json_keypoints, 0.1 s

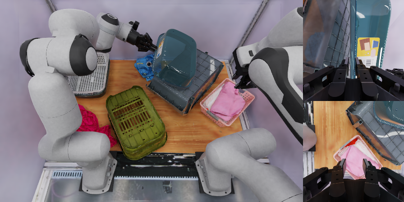R 256 -331 404, 17 6 -98, 98 7 17, 34. L 570 15 293, -24 -89 -39, -6 -39 92, 11. Camera -161 10 953, 50 2 -86, 1 -100 -1
{"right": {"points": [235.8, -337.5, 521.7, 229.0, -332.8, 399.0, 282.2, -328.9, 408.1]}, "left": {"points": [599.1, 121.8, 340.4, 569.4, 9.2, 307.5, 571.3, 21.5, 278.6]}}

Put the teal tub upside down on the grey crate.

{"right": {"points": [235.9, -337.5, 521.8, 229.2, -332.8, 399.0, 282.2, -328.9, 408.1]}, "left": {"points": [615.4, 103.4, 283.5, 588.3, -13.3, 270.9, 588.8, -9.6, 251.2]}}
